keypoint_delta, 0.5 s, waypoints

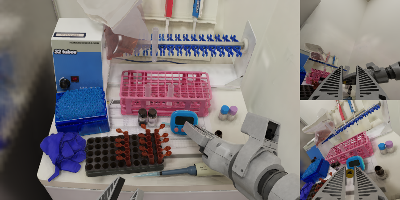R 111 539 388, -39 48 79, 84 54 9, 22. L -31 469 202, 49 -39 78, 73 -31 -61, 38. Camera 612, 1 75 66, 100 -2 0

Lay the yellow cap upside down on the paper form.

R507520500514500507514476517 L499501499503498498497501504
